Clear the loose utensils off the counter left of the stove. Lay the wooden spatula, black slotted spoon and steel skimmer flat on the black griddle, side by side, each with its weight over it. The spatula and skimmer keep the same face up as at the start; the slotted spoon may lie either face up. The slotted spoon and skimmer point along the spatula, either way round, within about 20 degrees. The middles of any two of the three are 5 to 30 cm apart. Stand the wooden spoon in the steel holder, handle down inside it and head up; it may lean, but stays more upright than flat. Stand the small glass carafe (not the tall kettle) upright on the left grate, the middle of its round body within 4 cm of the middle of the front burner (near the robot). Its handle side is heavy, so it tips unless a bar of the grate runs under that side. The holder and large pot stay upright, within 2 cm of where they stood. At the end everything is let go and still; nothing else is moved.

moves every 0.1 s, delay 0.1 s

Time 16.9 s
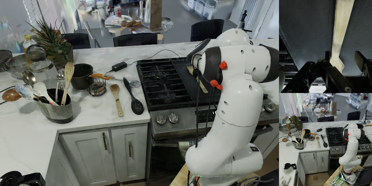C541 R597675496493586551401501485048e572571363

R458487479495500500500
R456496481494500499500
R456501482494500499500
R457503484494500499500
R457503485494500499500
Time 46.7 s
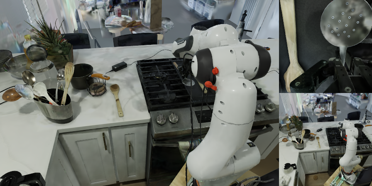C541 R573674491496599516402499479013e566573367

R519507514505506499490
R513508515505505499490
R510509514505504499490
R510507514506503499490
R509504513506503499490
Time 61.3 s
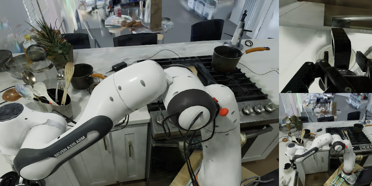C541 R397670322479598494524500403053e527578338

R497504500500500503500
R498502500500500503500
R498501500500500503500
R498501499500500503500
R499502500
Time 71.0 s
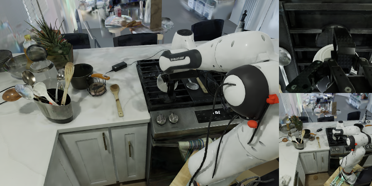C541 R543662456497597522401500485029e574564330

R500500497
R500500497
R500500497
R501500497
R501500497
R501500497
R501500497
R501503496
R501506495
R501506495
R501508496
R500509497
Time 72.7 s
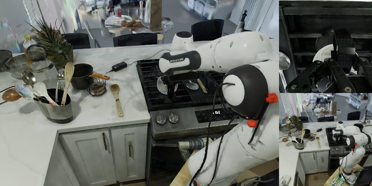C541 R543665454497598521401500485029e574564331

R499509501
R499508501
R499508501
R500507501
R500506501
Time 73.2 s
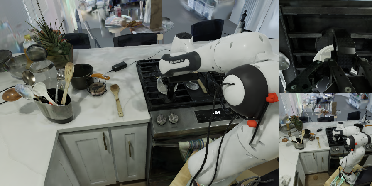C541 R543665454497598522401500485029e574564331

R500505500
R500505500
R500505499
R501505499
R501505499
R501505499
R501505499
R501505499
R501505499
R501505499
R501505499499501499524
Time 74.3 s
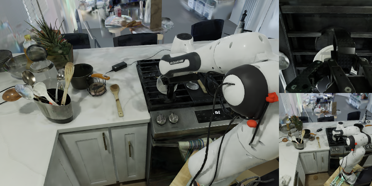C541 R543666455496597523401500485029e574564331

R501504499499501499524
R501505499499501499524
R500501501500501500517
R499486501501501500508
R499475499
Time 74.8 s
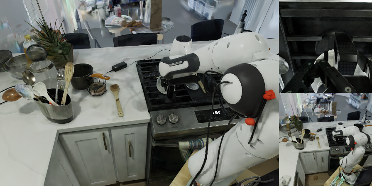C541 R544669454497598521401501485053e573564331

R500463495
R501455491
R499450487
R497449485
R485457487
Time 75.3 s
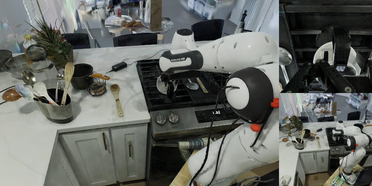C541 R543659454497597523401501486053e575564328

R473467489
R463479491
R457487493
R454494495
R453498497497499500500
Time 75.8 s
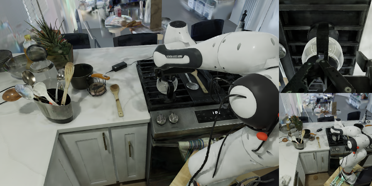C541 R534650451497597525401501486053e575565324

R454504499497499500500
R454507500498498500500
R455511501
R455514503500498501500
R456516504501497501500
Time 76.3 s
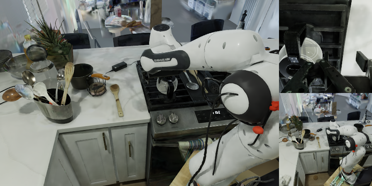C541 R517655450497597523401501484053e570564330

R457518504501497501500
R457517504501497501500
R457516504
R456515505501498501500
R455514505
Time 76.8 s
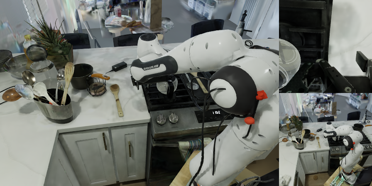C541 R503663450496597524402501481053e565565337

R453513505501498501500
R453513505
R452512505501498501500
R452512506
R452511506501498500500
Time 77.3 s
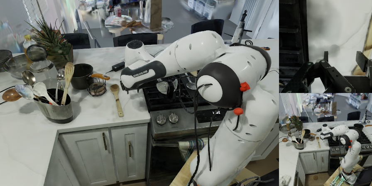C541 R487672450494597525402500478053e558567345

R455510506
R464506506
R469503506501499500500
R473501506
R475499505
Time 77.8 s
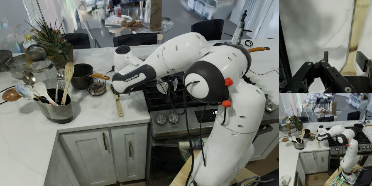C541 R474677451494596526403500476053e552570353

R477499504
R480498503
R482498503
R483497503501499500500
R484497503
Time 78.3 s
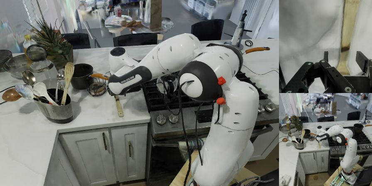C541 R468679451494596526403500476053e549571356

R484497502
R486496502
R489495502
R491494502
R493493502
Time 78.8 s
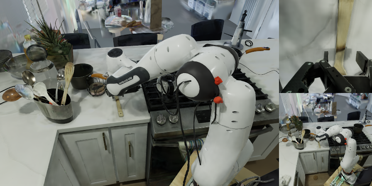C541 R465681451494596526403500475053e548572357

R494493502
R495494501
R498496501
R501498500
R503500500
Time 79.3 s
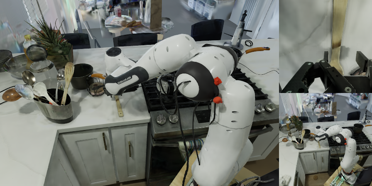C541 R463679452492596527403499475053e547573357

R504500499
R503500499
hold
hold
hold
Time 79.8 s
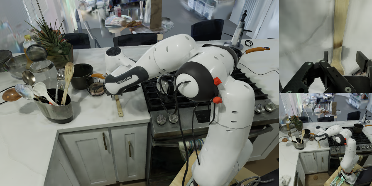C541 R464679452493596527403500475053e547573357

hold
R500507502500499501490
R500514504500499501490
R499520506500499501492
R498523508
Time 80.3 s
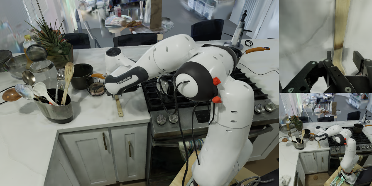C541 R464680452494596526403501475043e547573358

R496521509
R495518509501498502500
R494512508502498502500
R494509507502498502500
R494508507502499503500
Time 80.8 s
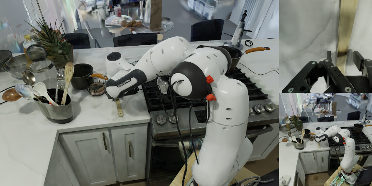C541 R465687453495597525403502475043e544575361

R494509507502499503500
R495509507502499503500
R495506506502499503500
R495504505502499502500
R495501504
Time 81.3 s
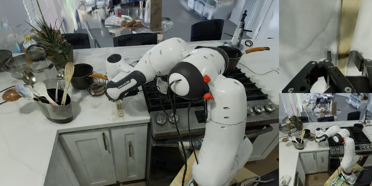C541 R464690454495597525403501475043e544576362

R495500504501499503500
R495500503501500503500
R496501503
R497501502
R498502501
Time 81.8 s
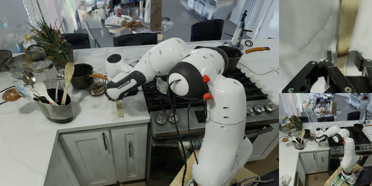C541 R464690455494596526403501474043e543576363

R499501500500500501460
R500500499500500501460
R501500499500500500460
R502501498499500500470
R503502497499500500479
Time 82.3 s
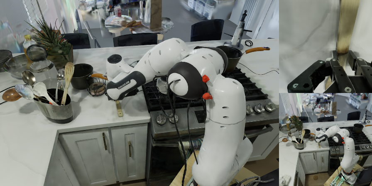C541 R463690456492596527404500474022e543577363

R503502497499500500479
R503502497499500500479
R503502497
R503502497
R503502498
R503502498
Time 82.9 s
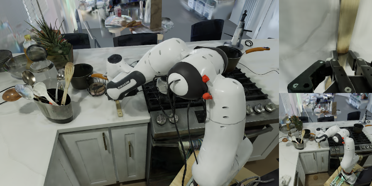C541 R463690456492596527403499474022e543577363

R503502498
R503502498
R502502498
R502502498
R501502498
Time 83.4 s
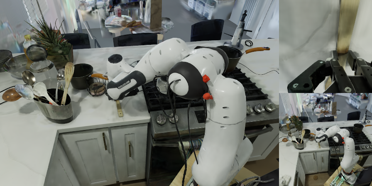C541 R463690456492596527403499474022e543576363

R500502498
R500502499
R500502499
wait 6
R501493496
R502485493
R506476485501499500490
R508466478503499501490
R511462474505498502490
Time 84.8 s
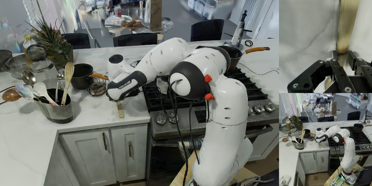C541 R465689453492596526404499473022e545575361

R512459471506497503490
R513461470507497503490
R512463470508497504490
R512464470509497504490
R512464470509496505490
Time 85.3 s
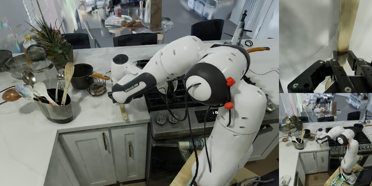C541 R470681442490595529404499471022e553569349

R512462469510496505490
R511461467510496505490
R507458465511496505490
R503456464512495506490
R495455464513495507490
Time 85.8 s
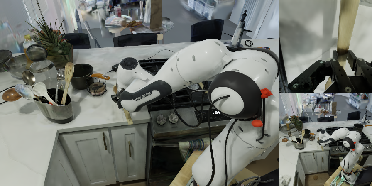C541 R475674430485592535406498465022e563565335

R490454464513495507490
R482455466513496507490
R475455469512496507490
R467456474512496508490
R461458478512496508490
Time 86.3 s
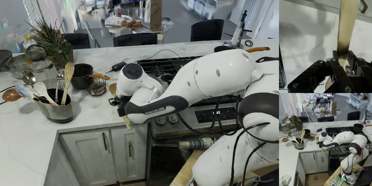C541 R472663416478587545409498459022e572565321

R457460482511496507490
R454462486511496507490
R451462490511496507490
R449460493511496507490
R447460494510496507490
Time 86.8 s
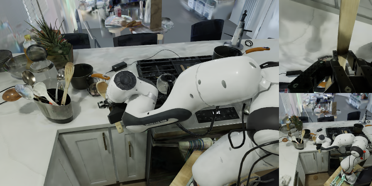C541 R460656407470580552412498453022e572566315

R445461493510496508490
R443462493509496508490
R442462493509496508490
R442462492509496508490
R441461492509496508490
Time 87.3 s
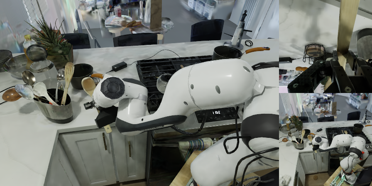C541 R446648402464573558415500448022e568566314

R442461491508496508490
R444462492508496508490
R454466495506497507490
R459468497505498506490
R463469498505498506490
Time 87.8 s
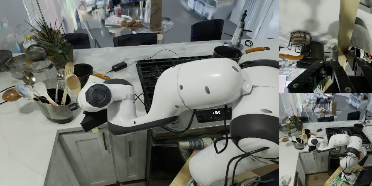C541 R432642397458566562418500443022e562566316

R465469498505499506490
R469471499505499506490
R472472500504500505490
R475473501504500505490
R476473501503500505490
